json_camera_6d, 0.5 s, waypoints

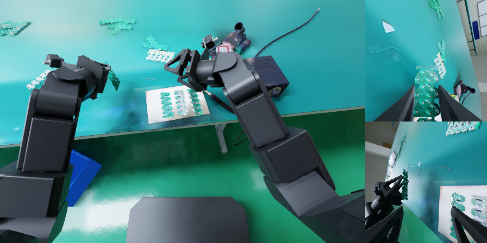R -24 -143 478, -83 -12 55, 50 28 82, 68. L -240 -156 507, 15 -49 86, 48 -72 -50, 33. Base. Camera 460, 0 -50 -87
{"right": {"position": [-0.024, -0.143, 0.478], "rotation": [0.251, -0.953, 0.172, 0.503, 0.280, 0.818], "gripper": 0.068}, "left": {"position": [-0.240, -0.156, 0.507], "rotation": [-0.864, -0.486, -0.130, 0.482, -0.723, -0.495], "gripper": 0.033}, "base": [0.000, 0.000, 0.000]}

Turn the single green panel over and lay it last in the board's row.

{"right": {"position": [-0.027, -0.162, 0.484], "rotation": [0.266, -0.899, 0.349, 0.256, 0.415, 0.873], "gripper": 0.068}, "left": {"position": [-0.158, -0.167, 0.488], "rotation": [-0.926, -0.376, -0.001, 0.255, -0.626, -0.737], "gripper": 0.027}, "base": [0.000, 0.000, 0.000]}
